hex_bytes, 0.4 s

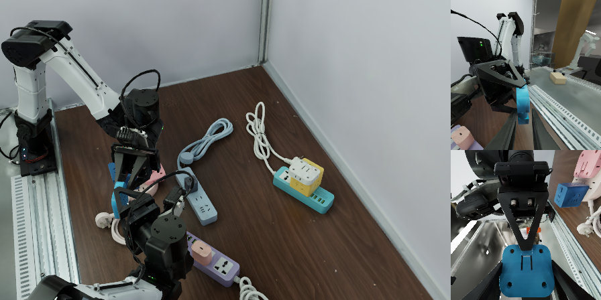R -200 694 508, -66 2 75, -2 100 -4, 64. L -205 693 548, -19 1 -98, -98 -3 19, 24. Camera 896, 0 73 69, 100 0 0

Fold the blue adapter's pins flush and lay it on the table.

7F78067FE7FC7E981EBFD8157FD7CBA1180F807C0A
